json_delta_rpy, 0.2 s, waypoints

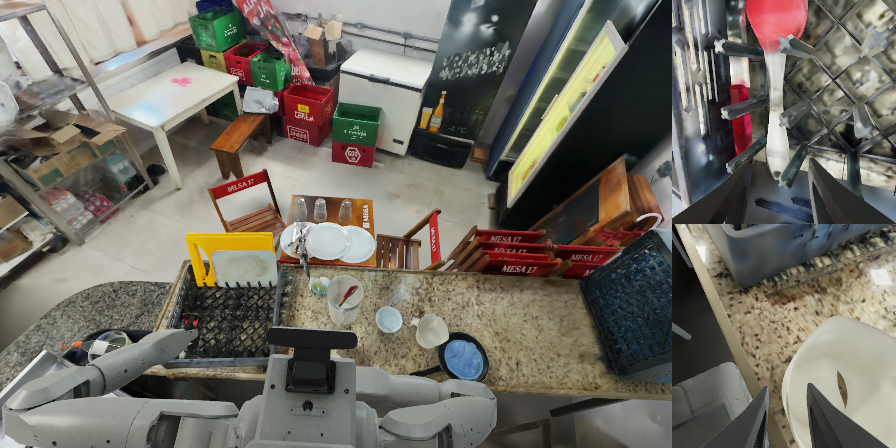R 276 34 141, 39 55 -74, 88 -45 13, 27. L 346 582 111, 14 37 -92, 7 -93 -36, 40. Camera -52 -39 1439, 64 1 -77, 5 -100 3

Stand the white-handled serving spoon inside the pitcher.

{"right": {"position": {"x": -2.8, "y": -5.4, "z": 14.7}, "rotation": {"roll": 0.0, "pitch": -0.3, "yaw": -0.2}, "grip": 0.31}, "left": {"position": {"x": 3.9, "y": 9.0, "z": -27.1}, "rotation": {"roll": 0.6, "pitch": 0.0, "yaw": 0.0}, "grip": 0.47}}
